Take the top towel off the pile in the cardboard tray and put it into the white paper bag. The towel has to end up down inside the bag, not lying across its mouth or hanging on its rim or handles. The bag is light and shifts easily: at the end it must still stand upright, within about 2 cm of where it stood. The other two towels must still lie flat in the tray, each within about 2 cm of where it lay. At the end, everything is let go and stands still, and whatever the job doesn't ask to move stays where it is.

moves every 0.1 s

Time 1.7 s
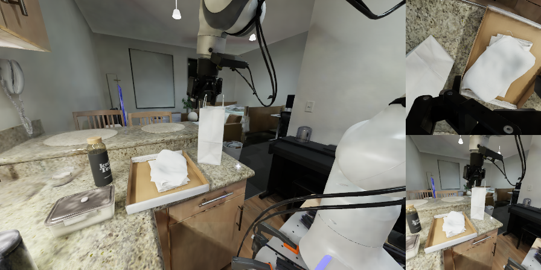C518 R501517383492597521428509431090e601449294

R490511499501502497500
R480522498502503494500
R471531498503505491491
R465536500504506490491
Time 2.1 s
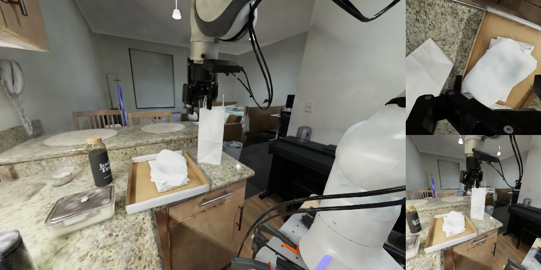C518 R497522381497597522427513433084e597448296

R463537503504506490493
R472525507503505493500
R473524508502505493494
R472524508503506492494
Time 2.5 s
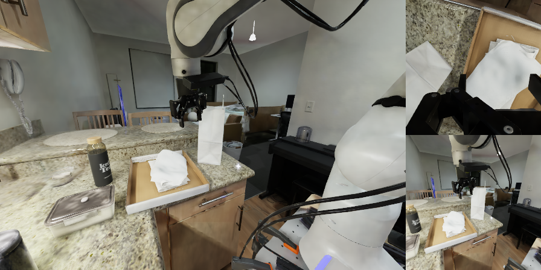C518 R489532380506597525426521437077e587446304

R468527507504506491500
R474521505502505492500
R473524503502506492494
R473525504502506491494
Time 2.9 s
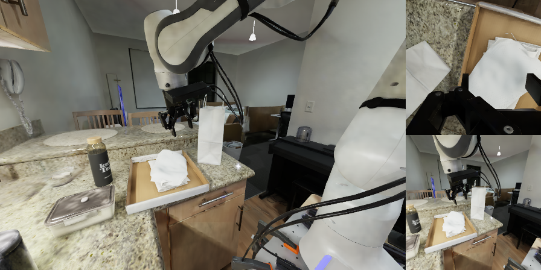C518 R481540379514595528425529440071e578446313

R470528504503507489500
R475522503502506492500
R472524503501506492495
R471526503502506491495
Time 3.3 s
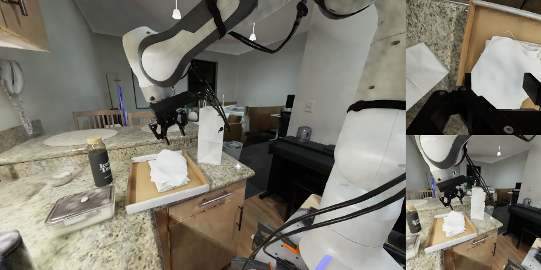C518 R474549379523593530425536445065e567449323

R468529501502507489500
R473523500502506492500
R470526500502506492494
R470527501502506491494
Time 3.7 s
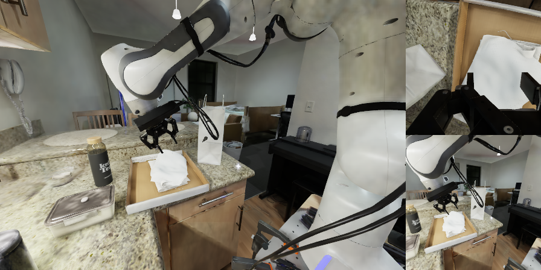C518 R466557378531590531426543449060e556455333

R467529501503507489500
R473523501502506491500
R471526502502506491495
R470528503503506491495
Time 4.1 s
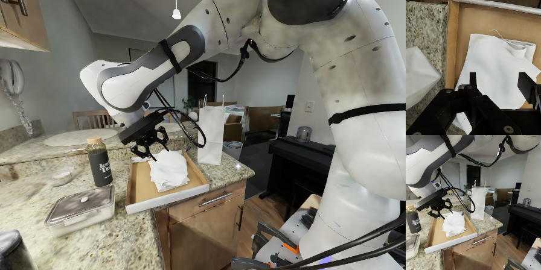C518 R459565377540586531427550453054e543465340

R467530503504507490500
R474524502503506492500
R474525502503506492495
R476522503503506492495
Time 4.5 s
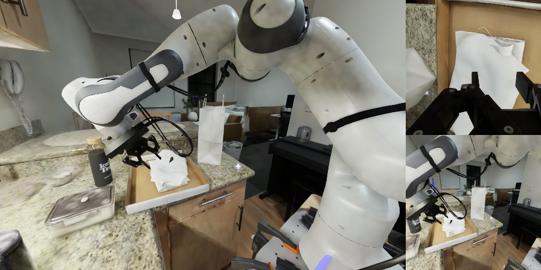C518 R451573376547582531430557457049e531477342

R477519504503506492500
R479517503503505493500
R481515503502505494500
R487510503502504496500
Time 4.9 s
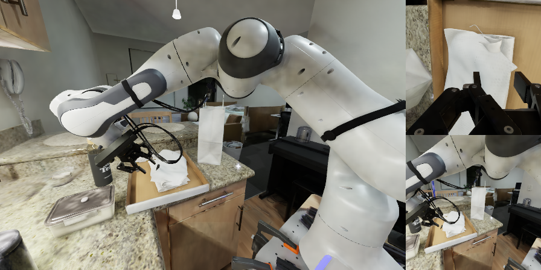C518 R446579376553579531431561461047e523488341

R489507503502503496500
R492505504502503496500
R493504504502502496500
R493505503502502496500
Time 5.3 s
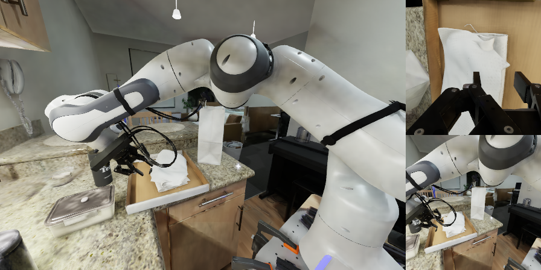C518 R443581376555578530432563463047e519495340

R493505503502501496500
R493505503501501496500
R495503503501501496500
R498501504501500497500
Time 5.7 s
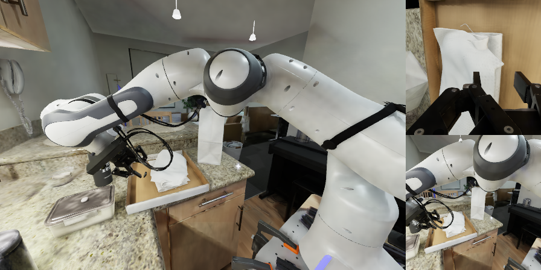C518 R441583375557577530432564465047e516500338

R499500504
R501498504
R502496504
R503496504500499497500
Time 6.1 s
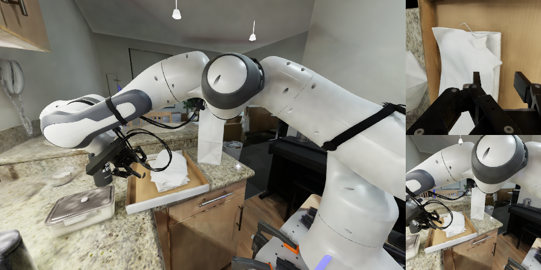C518 R441583376557576530432565465047e515502338

R502497503
R501499502
hold
hold
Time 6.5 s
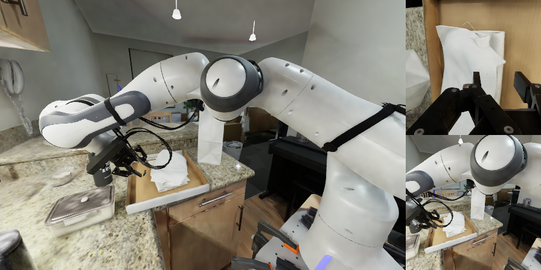C518 R441583376558575531434566465047e515503337

hold
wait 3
R500509504
R500516507500500501500
R499521510
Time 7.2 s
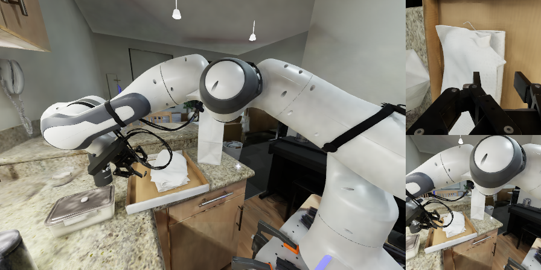C518 R442584377559575531434567465047e514504337

R497519509
R498518508499500503500
R498516507499499503500
R499514507499499503500
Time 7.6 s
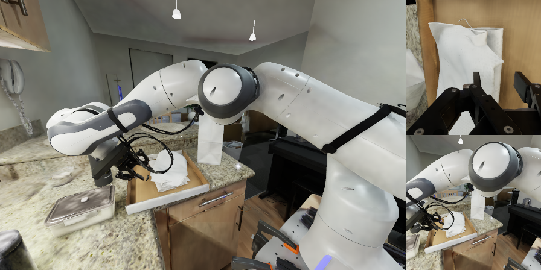C518 R442588379559575531434567465047e514506338

R500512505499499503500
R502511504
R504511504
R505511503
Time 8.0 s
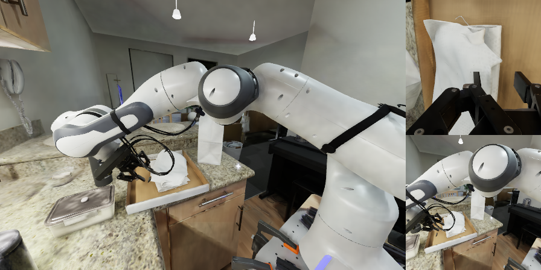C518 R442591381559575530434566464047e514507339

R506510503
R505507502500500502460
R504504501500500502460
R503501500500500502460
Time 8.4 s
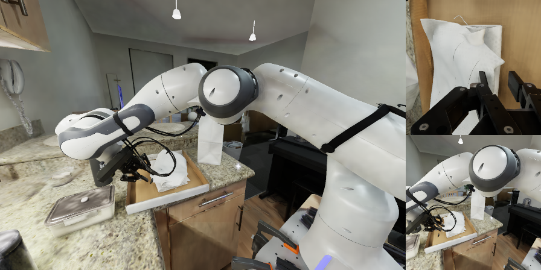C518 R443593381559575530434566464028e515507340

R502501500500500503467
R501500499500500503477
R501501499500500503486
R503501498500500502487
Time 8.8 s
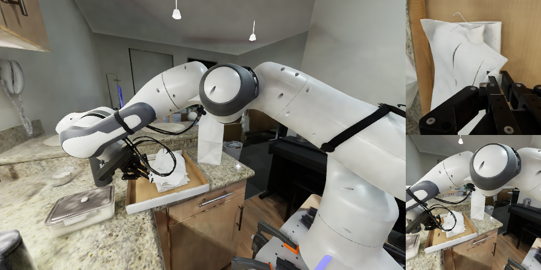C518 R442593382557576530433565464013e515505341

R505502497500500500487
R506504494
R505505494
R503505494
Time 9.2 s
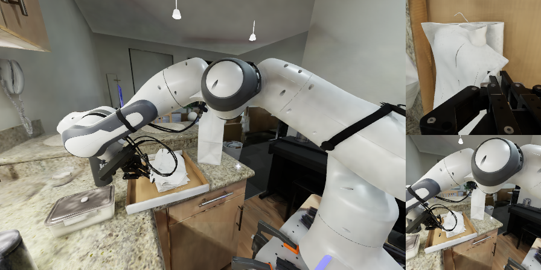C518 R443592382557576531433565464011e516503341

R501504496
R500503497
R500503498
R500503498
R500503498
R500503498
R500503498
R499503498
R499502498
R503487499496498500490
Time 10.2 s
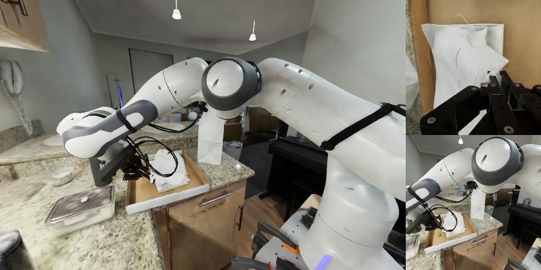C518 R444593382557576531433565464011e516502341

R507471501492494500490
R513448502488490499490
R519428505485486498490
R524412508484483498490
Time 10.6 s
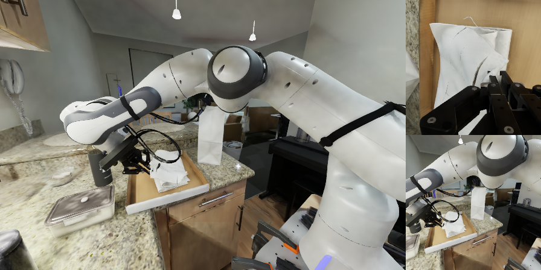C518 R445583381555580526436560451011e520496343

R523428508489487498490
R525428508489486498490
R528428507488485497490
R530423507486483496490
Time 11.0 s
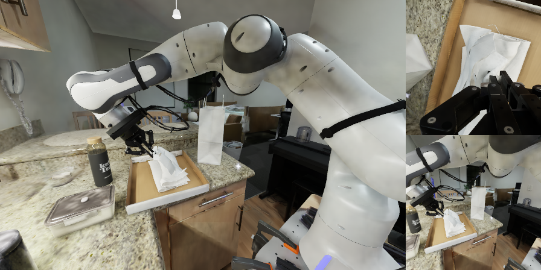C518 R449564382552583521444552436009e527483345

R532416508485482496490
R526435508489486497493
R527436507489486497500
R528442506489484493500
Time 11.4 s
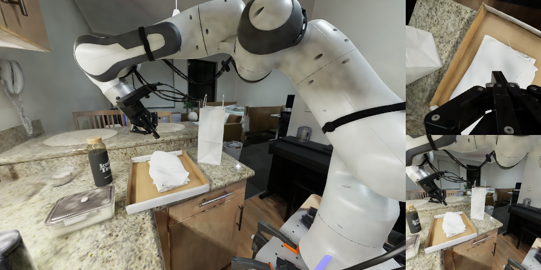C518 R455545383552584518455544422000e534475344

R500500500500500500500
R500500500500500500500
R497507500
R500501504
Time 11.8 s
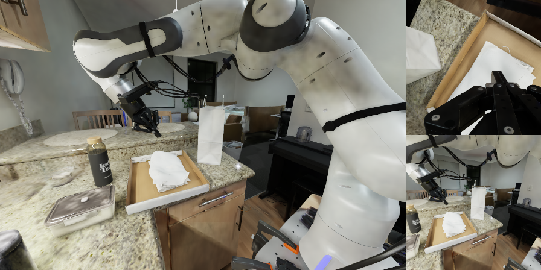C518 R457545382553583516458543420000e534474344

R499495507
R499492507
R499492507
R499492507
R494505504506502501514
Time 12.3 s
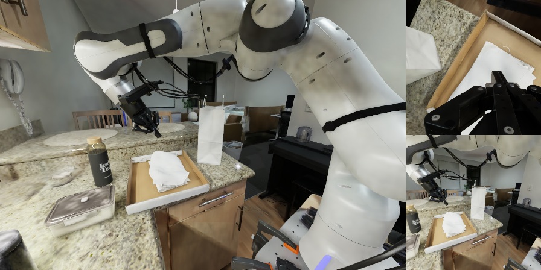C518 R457545382553583517457543421001e534475344

R489518500511503501510
R485532494515505500521
R483542491518505499512
R483546493519504498511
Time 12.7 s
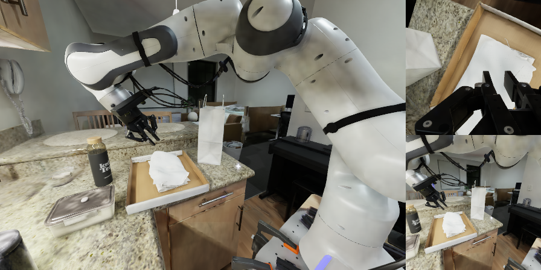C518 R453553380553582523452551428024e531477341

R482548495519504498516
R482547497519505498515
R482544498519505499515
R481540498518505499519
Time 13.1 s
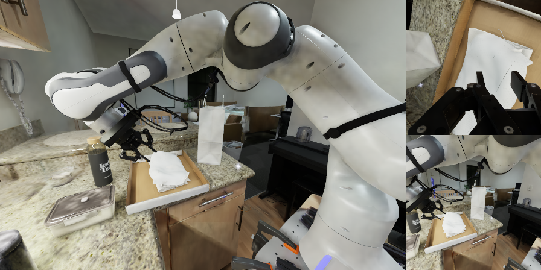C518 R449567376556576533450563440041e525483338

R481535499516504500513
R482530500514504500510
R483524501512503500500
R485519502510503500500
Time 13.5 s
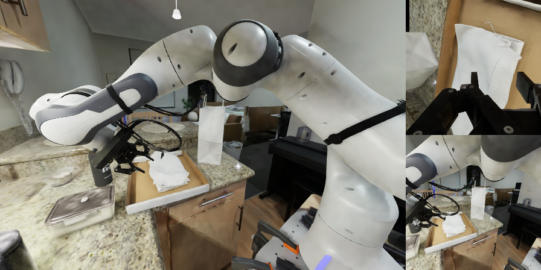C518 R445576374557572540448569450053e519491335

R489512503508502500500
R491509503507502499507
R493507503506501499507
R494507503506501498505
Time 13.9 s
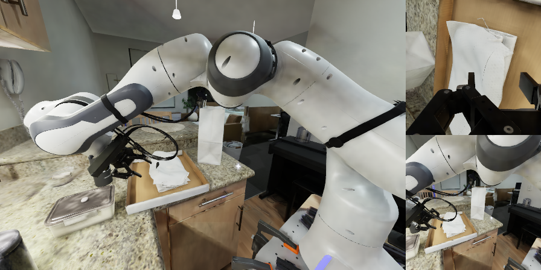C518 R443579374557571542446570454060e517495334

R495508502507501498500
R496508501507501498500
R496509501507502498500
R497506501506501497500
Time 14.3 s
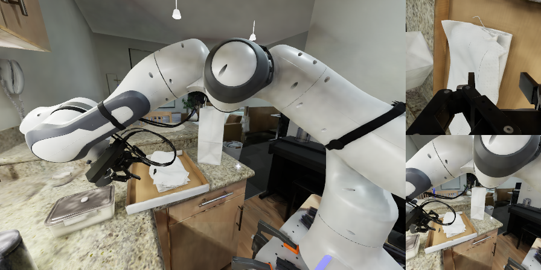C518 R442582374557570544446572457060e515497333

R498503503505501497500
R499501503504501498500
R500499503503501498500
R500498503503500498500
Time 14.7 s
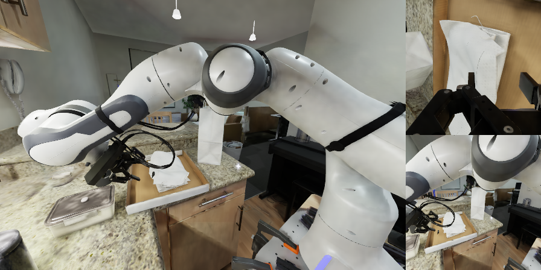C518 R441582374558569544446573458060e514499332

R501498503503500498500
R500500502503500498500
hold
hold
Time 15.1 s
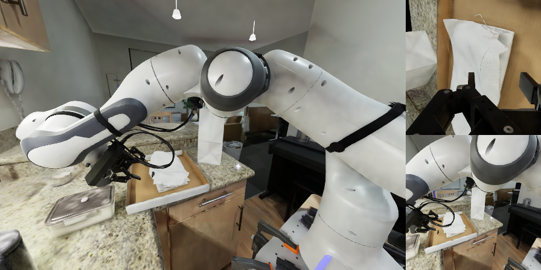C518 R442582374559566546447575460060e514501331

hold
hold
hold
hold
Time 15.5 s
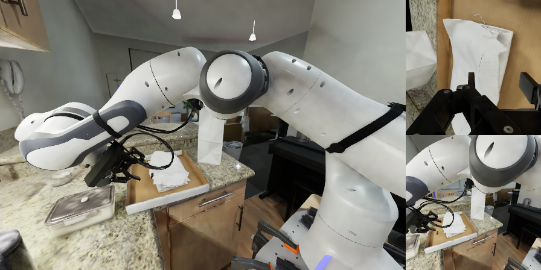C518 R441582374559566546447575460060e513502331

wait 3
R507508501498500500500
R513515501
R513516501
R514518502
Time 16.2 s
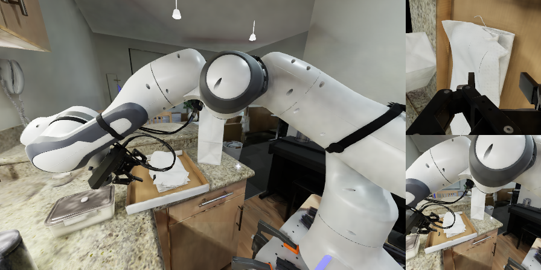C518 R443585375560565546448576461060e514502332

R514516501497499501500
R511511500497499502500
R511509500497499502500
R510506500498499502500
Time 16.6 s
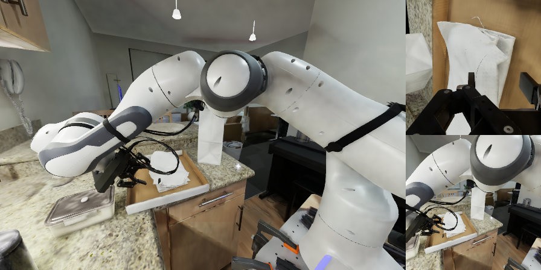C518 R446589377561565546449576460060e514501334

R510506500498499502500
R508504499498500502500
R508505500498500502500
R508505500498500503500
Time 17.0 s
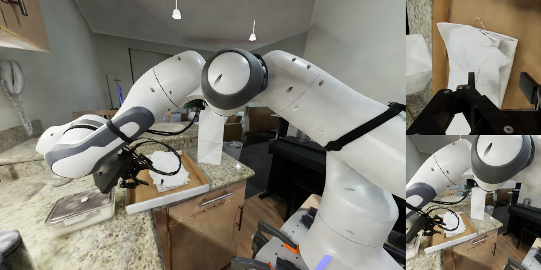C518 R448591378561565546449576460060e515500335

R508506501498499503500
R508505500498499503500
R507502499498499502460
R505500498498499502460
